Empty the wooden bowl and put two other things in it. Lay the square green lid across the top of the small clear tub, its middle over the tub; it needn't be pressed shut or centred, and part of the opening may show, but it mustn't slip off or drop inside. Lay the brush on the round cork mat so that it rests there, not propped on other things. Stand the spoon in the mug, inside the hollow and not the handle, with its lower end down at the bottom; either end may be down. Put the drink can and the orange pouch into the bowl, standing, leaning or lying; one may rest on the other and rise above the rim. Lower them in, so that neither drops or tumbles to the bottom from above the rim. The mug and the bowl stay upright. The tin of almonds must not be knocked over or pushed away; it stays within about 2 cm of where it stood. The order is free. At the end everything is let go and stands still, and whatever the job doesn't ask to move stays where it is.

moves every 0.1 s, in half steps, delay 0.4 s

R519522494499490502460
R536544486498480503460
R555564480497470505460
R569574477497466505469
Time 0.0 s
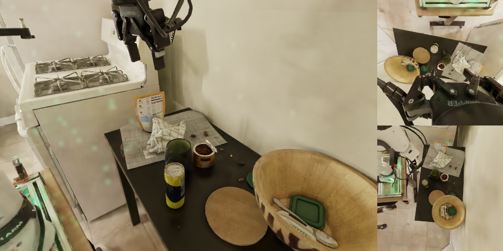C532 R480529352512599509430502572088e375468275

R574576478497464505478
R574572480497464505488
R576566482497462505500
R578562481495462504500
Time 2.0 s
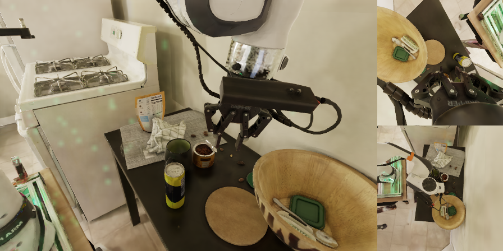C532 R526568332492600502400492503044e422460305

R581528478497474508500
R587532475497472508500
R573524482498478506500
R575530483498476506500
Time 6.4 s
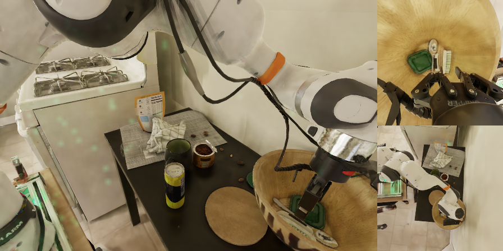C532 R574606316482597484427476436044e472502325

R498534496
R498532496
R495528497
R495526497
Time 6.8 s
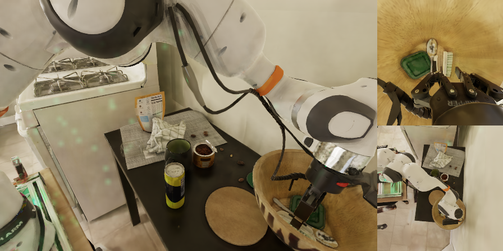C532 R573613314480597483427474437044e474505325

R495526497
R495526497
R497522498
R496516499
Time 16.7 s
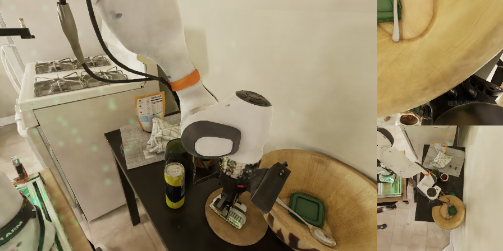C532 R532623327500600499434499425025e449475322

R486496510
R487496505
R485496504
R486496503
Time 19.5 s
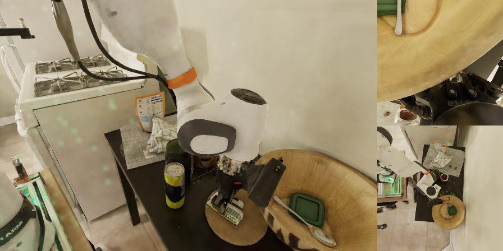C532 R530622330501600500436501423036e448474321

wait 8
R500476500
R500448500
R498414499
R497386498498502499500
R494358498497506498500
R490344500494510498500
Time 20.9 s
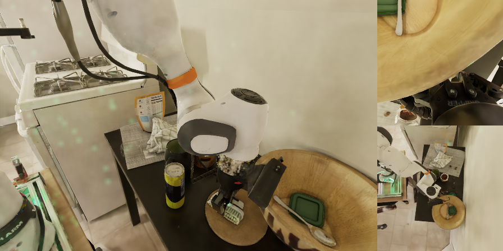C532 R531622330501600501436501423040e447473321

R498340503492512497500
R508342506492514497500
R544364511491516496500
R576388513491516496500
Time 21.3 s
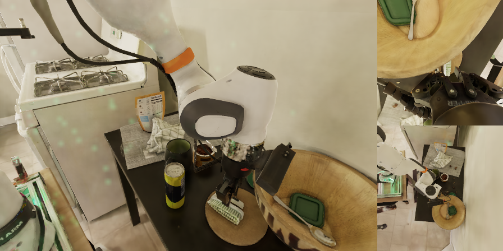C532 R533608329502600500436502423040e441469317

R594430516491514496500
R604464515488512497500
R605490514488512499500
R608510516487512501500
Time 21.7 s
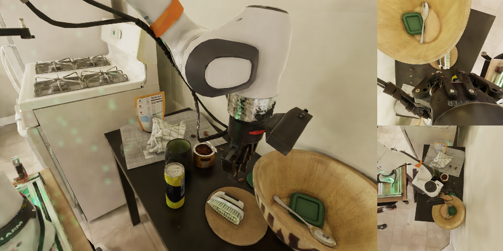C532 R536586331504600499432502427040e431463312

R610518517490512500500
R611520518490512500500
R605536516491514499500
R600548517491514499500
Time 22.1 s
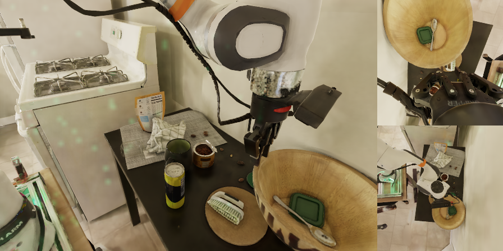C532 R549578334507600497429503430040e435465314

R591558516493514500500
R569574513493514500500
R548586511494514498500
R535588509494512498500
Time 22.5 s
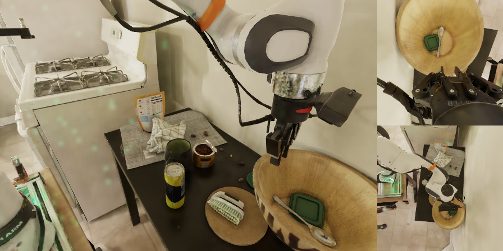C532 R562581336509599494426502432040e446473321

R528566509496510495500
R523556509498508496500
R520544506499508494500
R519540508501508496500
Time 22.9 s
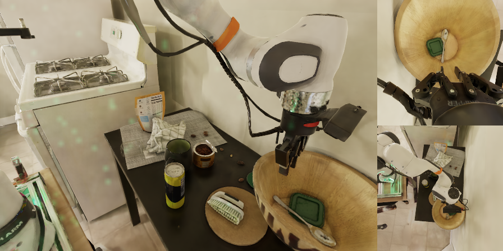C532 R570592337508599490423500436040e455481326

R517536507501508496500
R515532506501506496500
R515528506501506496500
R514524507501506496500
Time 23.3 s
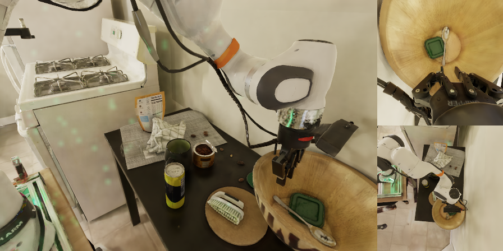C532 R571601337508599488422499438040e459485328

R514522507501506496500
R513522509499506497500
R513522509499506497500
R513516509
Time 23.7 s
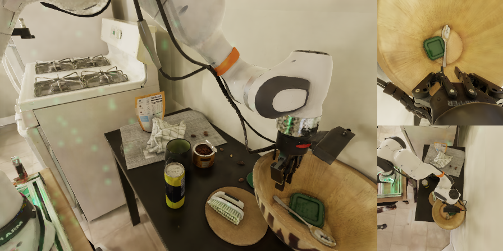C532 R572605337509599488421499438040e460487329

R516510509
R514506507
R514502507
R514502507
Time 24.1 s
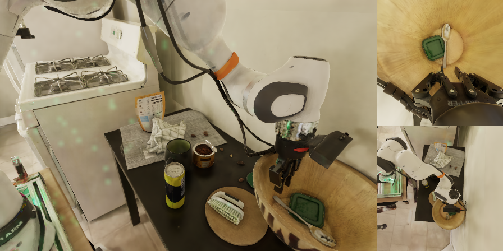C532 R572608337508599487421499439040e461488329

R514502507
R512504508
R508504506
R504504501
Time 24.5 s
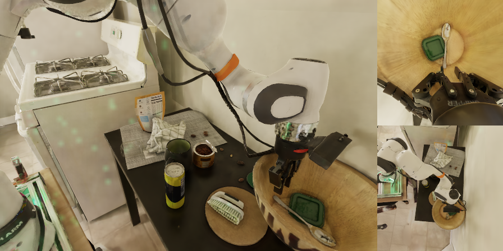C532 R572609337508599487420499440040e462489330

hold
hold
hold
hold
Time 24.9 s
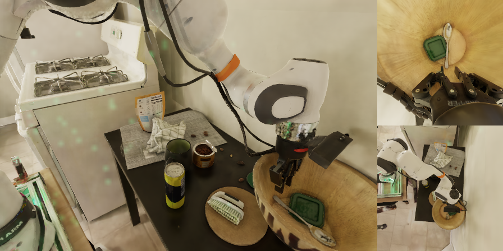C532 R573609338509599488419500441040e462490330

hold
hold
hold
hold
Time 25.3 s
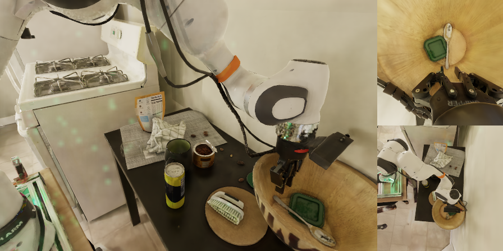C532 R574610338510599487419500441040e462490330

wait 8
R499520497500500500490
R502536494500500500490
R503550492500500500492
R505546493
R505544493
R506538495
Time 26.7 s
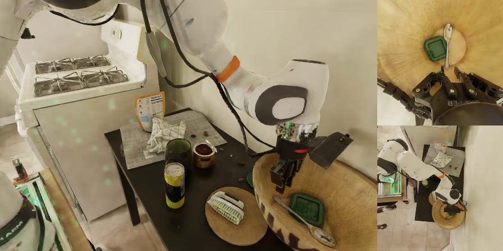C532 R574610338510599487419500441034e463490330

R507534497
R508532498
R508530498
R510528500
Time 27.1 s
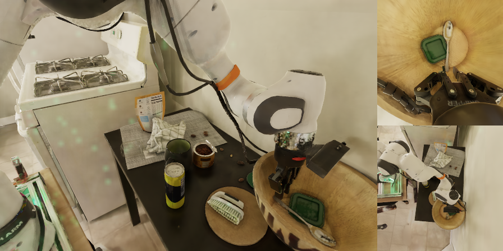C532 R573616336509599487419500441030e464493330

R511528498
R511526498
R512520501
R512516501
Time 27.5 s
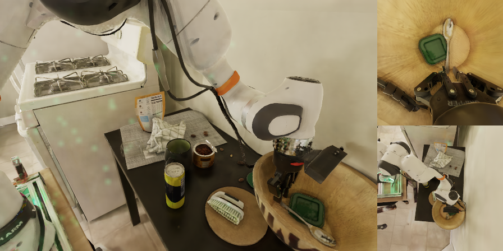C532 R573619336509599487419500441030e466494330

R511510502
R511508502
R511508502
R511508502
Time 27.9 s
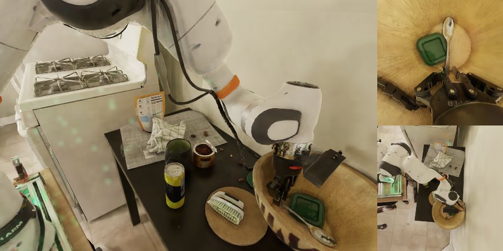C532 R573622335509599487419499441030e466496330

R509508501
R506508502
R503506502
R502502504
hold
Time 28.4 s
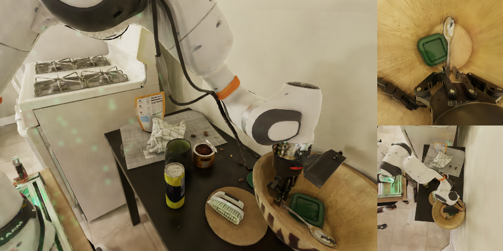C532 R574622335510599486419500441030e467496330

hold
hold
hold
hold
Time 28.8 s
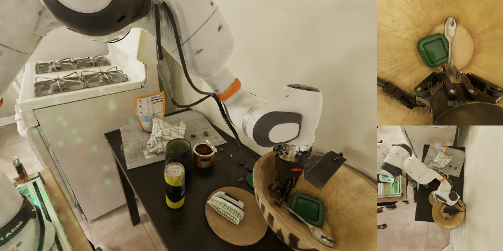C532 R575623336510599487419500441030e468497330

hold
hold
hold
hold
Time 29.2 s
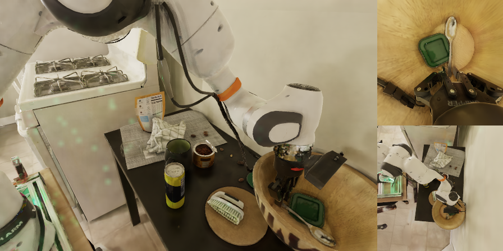C532 R575623336510599487419500441030e468497330

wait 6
R497500498500500500470
R497500498500500500470
R497500498500500500473
R497500498500500500483
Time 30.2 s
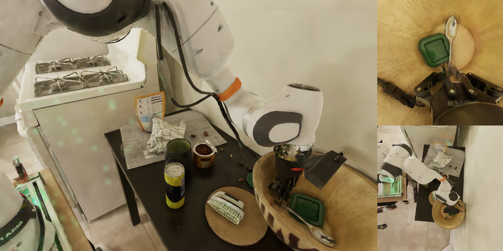C532 R575623336510599487419500441030e468497330

R497500498500500500492
R497500498500500500492
R497500498500500500492
hold
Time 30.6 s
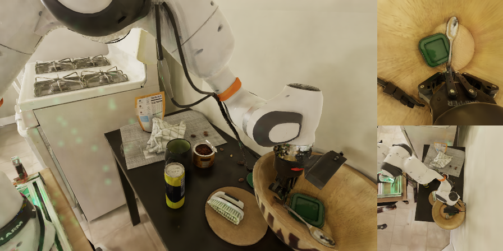C532 R575623336510599487419500441008e468497330

hold
hold
hold
hold
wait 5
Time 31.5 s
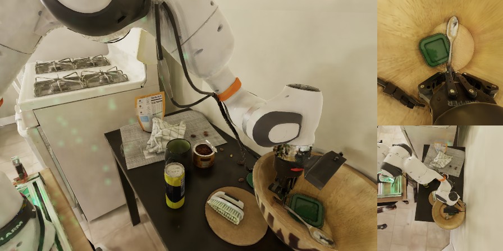C532 R575623336510599487420500441008e467497330

hold
R503470499
R502442497
R493406503507498507492
R477380509513496513492
R463360516519494522492
R451350525524492526492
R448346530525490527492
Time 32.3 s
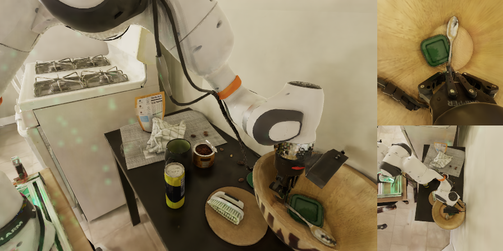C532 R575620336510599488419501441008e466495329

R450346534527490528493
R448352537527490528493
R447358539527490528493
R438370545528488529493
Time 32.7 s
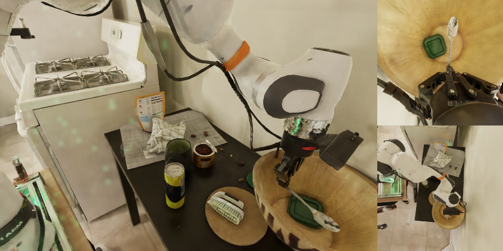C532 R570601337501600496421499439008e461486324

R427378550528488529493
R427402550525490527493
R429422546522490525493
R431436545520492524493
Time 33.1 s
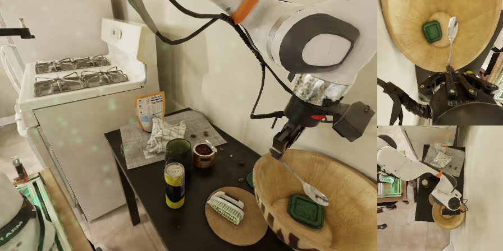C532 R560579342487599511424497435008e455478318

R452458530513494516493
R449466528513494516493
R440472531513494516493
R424470537516494519493
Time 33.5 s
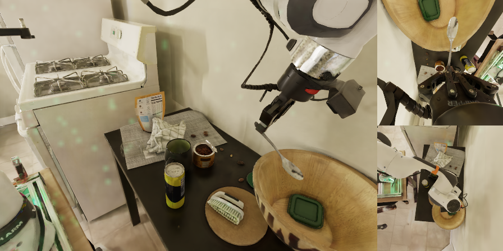C532 R548565349474594523428497431008e451474315

R439476526511496515493
R433478527510496514493
R428480531510496514493
R416482537511496515493
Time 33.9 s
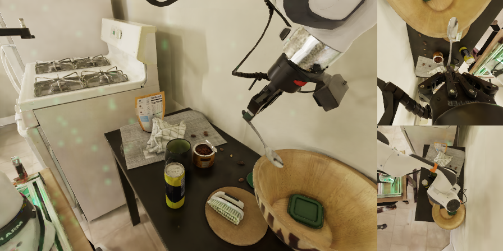C532 R540560355466589529431497428008e449473314

R433484527509496511493
R430486527509496511493
R425486531511496512493
R414486538513496513493
